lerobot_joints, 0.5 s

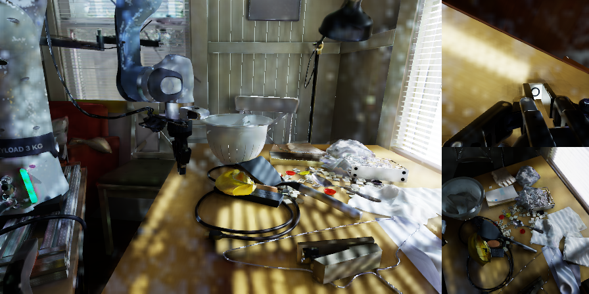R joints 8 18 4 -155 -16 174 29, 372 107 17, 0 0 -100, 0 100 0, 17. Camera 151 -671 315, 40 88 -27, 91 -42 1
{"j1.pos": 7.9, "j2.pos": 17.7, "j3.pos": 4.2, "j4.pos": -155.5, "j5.pos": -15.9, "j6.pos": 173.7, "j7.pos": 28.5, "grip.pos": 20}

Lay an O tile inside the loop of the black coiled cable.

{"j1.pos": 8.0, "j2.pos": 17.7, "j3.pos": 4.1, "j4.pos": -155.6, "j5.pos": -16.0, "j6.pos": 173.8, "j7.pos": 28.6, "grip.pos": 0}
